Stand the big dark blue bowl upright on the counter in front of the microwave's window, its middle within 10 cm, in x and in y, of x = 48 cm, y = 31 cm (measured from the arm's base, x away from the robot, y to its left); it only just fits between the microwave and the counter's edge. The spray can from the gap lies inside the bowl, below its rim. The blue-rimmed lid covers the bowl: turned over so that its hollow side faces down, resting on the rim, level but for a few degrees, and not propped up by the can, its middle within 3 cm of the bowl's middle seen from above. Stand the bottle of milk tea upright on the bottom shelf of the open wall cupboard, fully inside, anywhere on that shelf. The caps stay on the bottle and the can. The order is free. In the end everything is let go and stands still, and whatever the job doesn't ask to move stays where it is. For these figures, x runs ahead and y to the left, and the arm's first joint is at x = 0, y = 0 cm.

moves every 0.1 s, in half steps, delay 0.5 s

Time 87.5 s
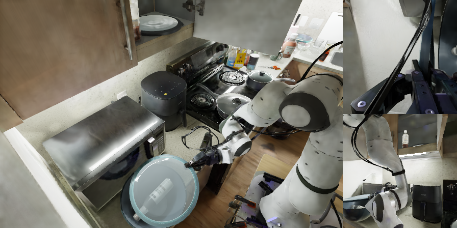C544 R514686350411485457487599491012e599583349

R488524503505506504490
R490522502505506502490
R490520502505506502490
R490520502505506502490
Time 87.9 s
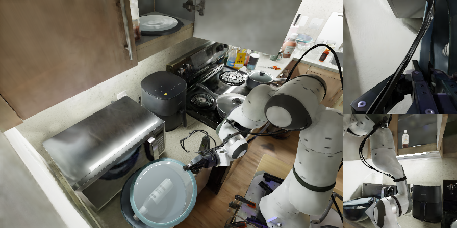C544 R514691350411484458487599490012e594586352

R490518502505506502490
R490518502505506502490
R491518500504506502490
R496514500
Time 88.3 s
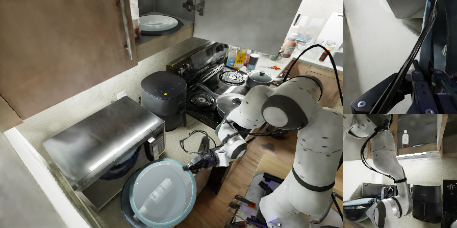C544 R513691351411484458487599490012e593587353

R497508501
hold
hold
R501496503
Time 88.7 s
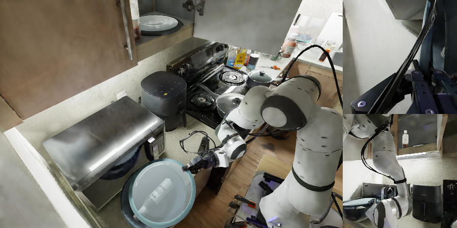C544 R512693351410484459486599492012e592588354

R501496503
R501496503
R501496503500500500514
R501496503500500500513
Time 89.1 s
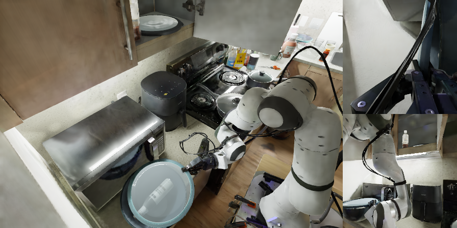C544 R512694350410484460486599492012e591589354

R501496503500500500513
hold
hold
hold
hold
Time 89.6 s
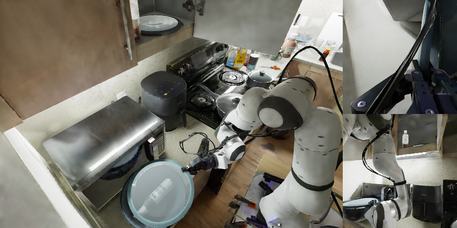C544 R512694351410484460485599493020e591589354

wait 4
R501510498501498492500
R503522499506500487500
R502534501509500480507
R501538498511500476507
R502540496511500476509
R501540492513498475500
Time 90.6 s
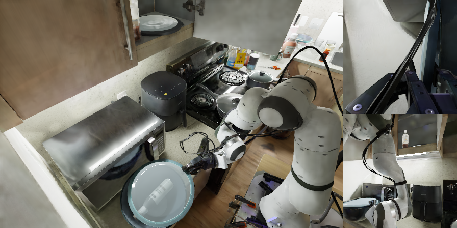C544 R512694351410484460486599493025e591589354

R501528487508498482500
R499516487505498489500
R516512498502500495500
R534516513
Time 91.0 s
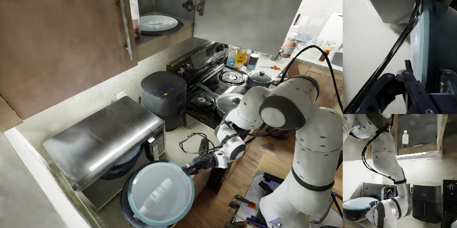C544 R512700353408496460497600498034e592588353

R550520524
R563522530
R549516522
R533512510
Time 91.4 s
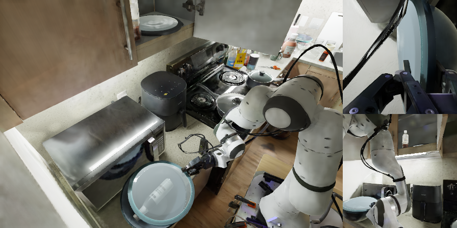C544 R512702353409501459501600501036e593587352

R518510495499496502464
R510510487499496502464
R508508486499496502467
R507508488499496502477
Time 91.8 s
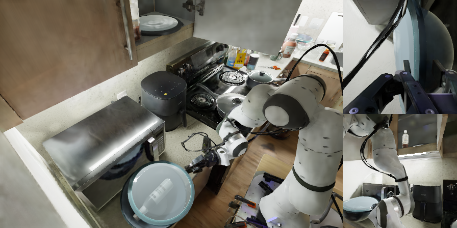C544 R519704359408504461504600502036e595586353

R507508490499496502487
R505508493
R502506496
hold
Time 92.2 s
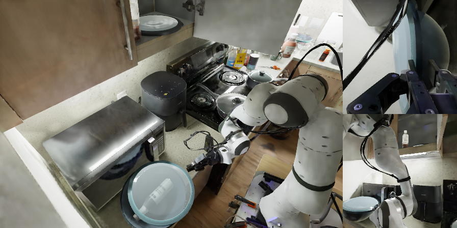C544 R520704358408504461504600501008e595587354

hold
R496498500
R495498502
hold
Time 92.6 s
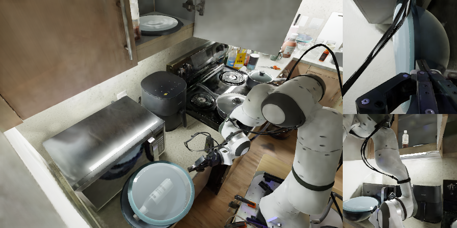C544 R521705357409503460503600501000e594587355

hold
hold
hold
hold
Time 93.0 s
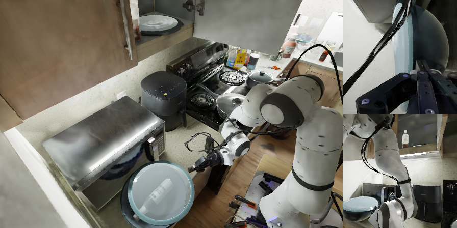C544 R521705357409503459503600501000e594588355

hold
R506502487
R511502476
R514502463
R518502455
R505498459
R493494466
R481490474
